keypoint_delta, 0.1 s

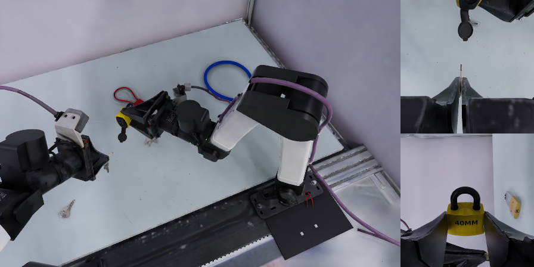R -194 542 383, -87 2 50, 1 100 -1, 43. L -249 562 272, 36 55 75, 93 -17 -32, 2. Camera 700, -1 86 51, 100 1 0

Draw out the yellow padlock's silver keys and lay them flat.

R494498500497563495501477498 L485517490532510465544517462
